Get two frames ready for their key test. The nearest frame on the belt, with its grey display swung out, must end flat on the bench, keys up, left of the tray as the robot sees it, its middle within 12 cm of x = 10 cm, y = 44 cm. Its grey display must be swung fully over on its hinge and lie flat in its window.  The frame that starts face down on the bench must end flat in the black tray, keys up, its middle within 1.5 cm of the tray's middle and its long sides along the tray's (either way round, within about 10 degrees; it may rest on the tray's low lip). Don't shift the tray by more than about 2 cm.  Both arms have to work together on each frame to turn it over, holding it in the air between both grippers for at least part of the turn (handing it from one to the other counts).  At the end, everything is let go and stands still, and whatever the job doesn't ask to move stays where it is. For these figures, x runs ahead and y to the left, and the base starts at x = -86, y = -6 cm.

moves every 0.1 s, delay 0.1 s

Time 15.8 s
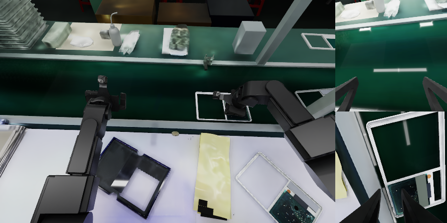C560 R564648335490598516526487596031e603586263 L436632348491552585599515501099e429609230

R502508495492490495494
R502507497493492494500
R502505499494492494494
R498508496492489494493
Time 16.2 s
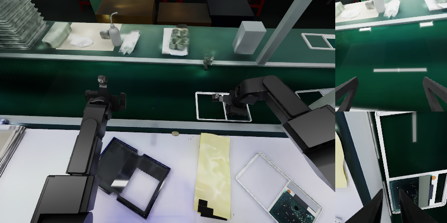C560 R566650333495600506513494599022e602583268 L436632348491552585599515501099e429609230

R498508497493491495500
R498504501496496498500
R501502501
R501503500
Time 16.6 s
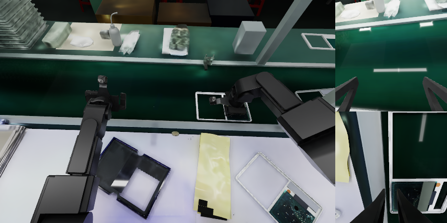C560 R565651332499600500505500600017e600581272 L436632348491552585599515501099e429609230

hold
hold
hold
hold
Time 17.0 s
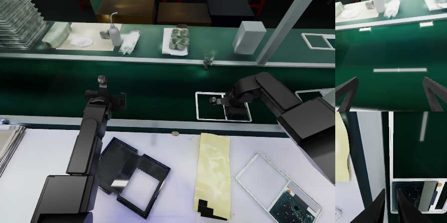C560 R565652332499600499505501600017e600581272 L436632348491552585599515501099e429609230

hold
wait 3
R500510500
R500517501
R499519498
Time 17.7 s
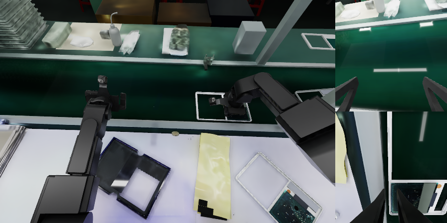C560 R565655333499600500504500600017e599581273 L436632348491552585599515501099e429609230

R500511499
R500509499
R501508501
R500509500
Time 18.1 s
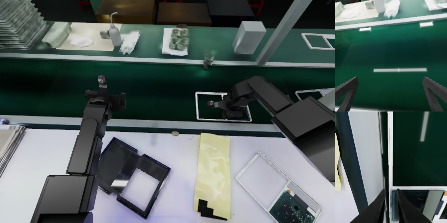C560 R565659333499600500504500600017e597581275 L436632348491552585599515501099e429609230

R500509500
R500508500
R500508500
R500508500
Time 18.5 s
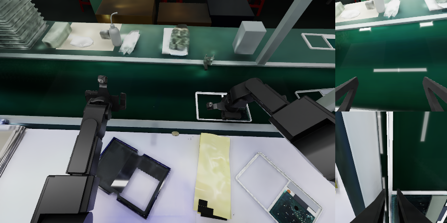C560 R565662333499600499504501600017e596581276 L436632348491552585599515501099e429609230

R500505500
R501502500
hold
hold
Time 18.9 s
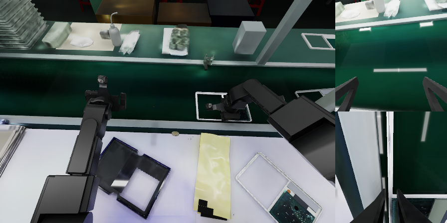C560 R565663333499600499504501600017e596581276 L436632348491552585599515501099e429609230

R501504500
R501507500
R500507499
R499507499
R500507500
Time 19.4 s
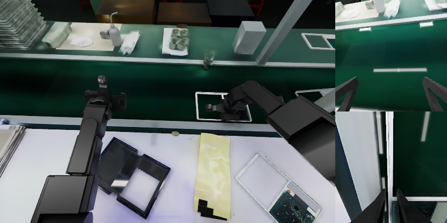C560 R565666333499600499504501600017e595581277 L436632348491552585599515501099e429609230

R501506500
R501504499
hold
hold
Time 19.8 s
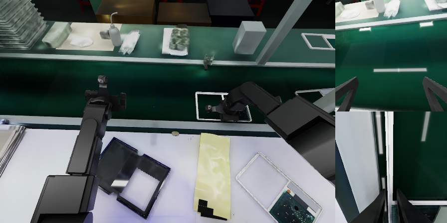C560 R565667333500600499504501600017e594581277 L436632348491552585599515501099e429609230

hold
R499501500500499500482
R500501500500499500482
R500500500500500500494
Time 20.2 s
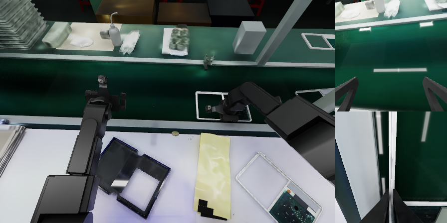C560 R565667333500600499504501600005e594581278 L436632348491552585599515501099e429609230

hold
hold
hold
R500489500 L505498497501504498500
R500478500 L510496494501508496500
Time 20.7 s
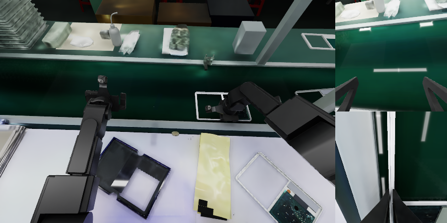C560 R564665332501600498504502600004e595581277 L439632347496552585599512497099e427609229

R497465502 L513491489502514494500
R499459500502500503496 L514488485503518494500
R495460494502501508496 L514486484503519495500
R488461488502501511496 L517486484503519493500
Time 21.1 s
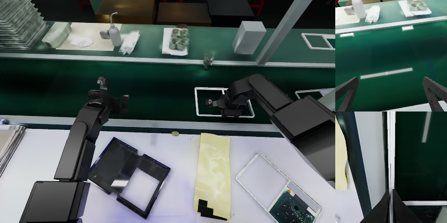C560 R562652332495600497504503600005e598582272 L446628343521549585597502475099e422607226

R478465478502501517496e522502474 L518486485503519493500
R472469471501501521496e525500472 L518488484503519493500
R474471465500499521496 L519490484503519493500
R468472463500500523496 L519492484502519493500
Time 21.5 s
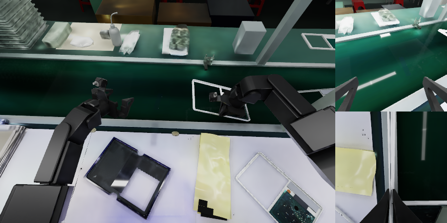C560 R551639322467594497506506600005e605584263 L455621337550539578586492449099e413604225

R465471463500501525496 L520493485501520493500
R467469464500501524496 L518493486501520494500
R468468466500502524496 L517490489502519493500
R466468465501501525496 L517491489502519493500
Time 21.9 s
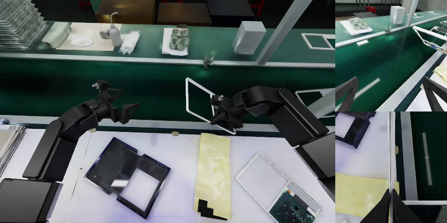C560 R534626306432573496506511599005e607589248 L467615329577527557562485423099e406600230

R465468463500501525496 L518494488501519493500
R464468463499501526496e494515464 L518493488501519493500
R460466463500501527496 L518493488502519493500
R462467463500501526496 L518492489502518493500
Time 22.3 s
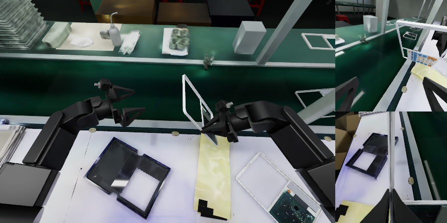C560 R522616295413549497504514599005e605594236 L475610323592516536539482410099e404597238

R462466463499502527496 L517492489501518493500
R462465463499502527496 L518492489501519492500
R467469467500502523496 L516494491501517493500
R472473471500501520496 L516495494500514494500
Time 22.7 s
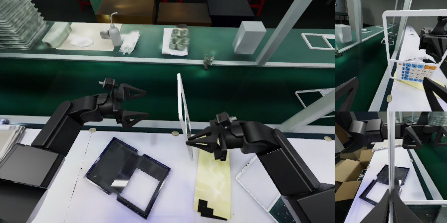C560 R506603280401512499501518598005e594602222 L482606317600504509509483402099e404595248

R481480481500501514496 L516496495500510495500
R487485487500501510496 L514497497499507496500e501494517
R495492493501501505496 L507499499499503498500e496493511
R499496496 L502504499
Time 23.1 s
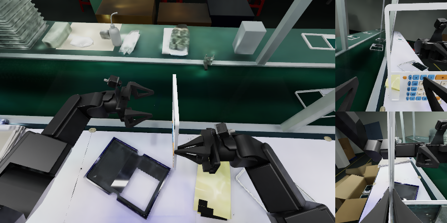C560 R501599276400501500500519598005e587606215 L488603315600498499499483402099e406593254

R502497498e504498498 L495504500
R501497498e505498499 L496503500
R501498497 L497503500
R501499497 L497504500
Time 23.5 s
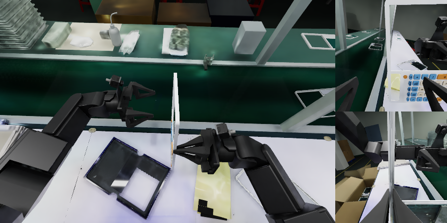C560 R501598276400499501501518598005e586606215 L487604315600498500500482402099e405593255

R501500498 L498502500
hold
hold
hold
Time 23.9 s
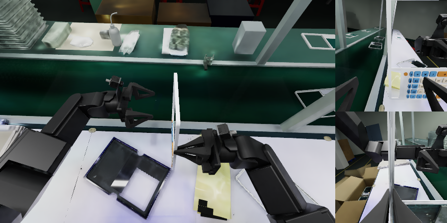C560 R501598275400500500500518598005e587605215 L486604315600500500500482402099e405592255

hold
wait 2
L511500501500500500472
L522501502500500500472
L530499500500501498460
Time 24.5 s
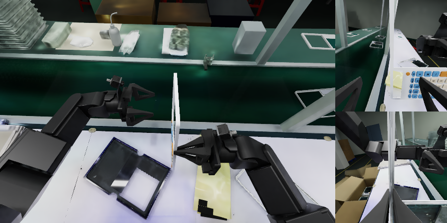C560 R501598275400499500500518598005e587605215 L487605317600502502502482402069e406593255

L533497499500502497472e514504510
L528497498500502498483e509501510
L520498497501502500487
L517498498501501499489
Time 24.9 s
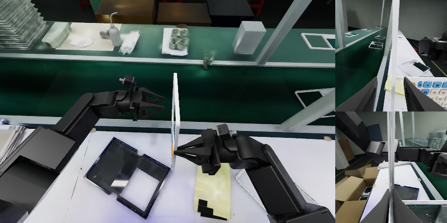C560 R501598275400499500500518598005e587605215 L495605317600501501501481402035e408593258

L518498497501501499493
L518497497
L516497496e506501505
L516498497e505501506
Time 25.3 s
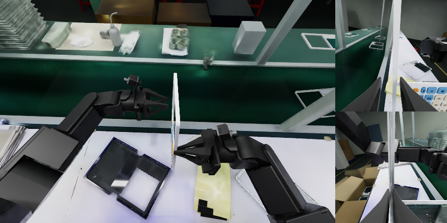C560 R501598275400499500500518598005e587605215 L500606317600500502502481402028e410594259

L515498496
L511497498
L510497497
L509496497
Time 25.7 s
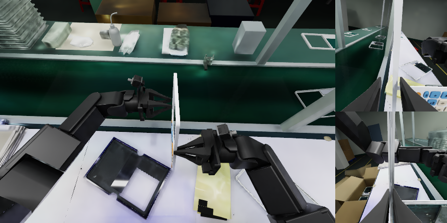C560 R501598275400499500500518598005e587605215 L501606317600501502502481402028e410593260

L509497497
L509497497
L507498498
L503499499
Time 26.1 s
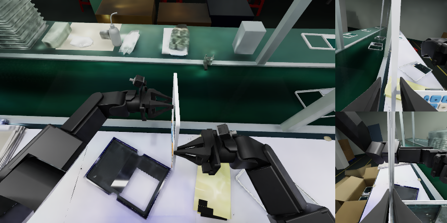C560 R501598275400499500500518598005e587605215 L503605317600500501501482402028e411594260

hold
hold
L500501500500500500472
L500501500500500500473
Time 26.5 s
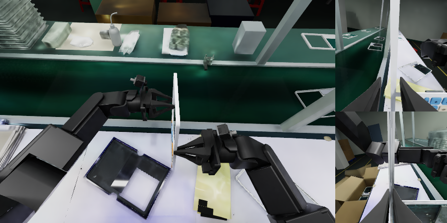C560 R501598275400499500500518598005e587605215 L503605317600500501501482402015e411594260

L500500500499500500486
hold
hold
hold
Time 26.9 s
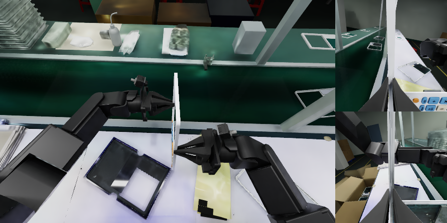C560 R501598276400499501501518598005e587605215 L503605316600500500500482402005e411594260

hold
hold
hold
hold
R500500500500500500530
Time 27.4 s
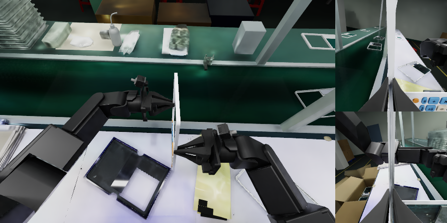C560 R501598276400499501501518598005e587605215 L503605316600500500500481402005e411594260

R500500500500500500530
R500501501500501500523
hold
R501502501
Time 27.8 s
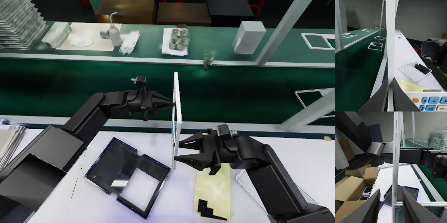C560 R501598275400500500500517598033e587605214 L503605317600500501501481402006e412594260

R501502501
hold
R512504508500500500513
R524508515500500500513
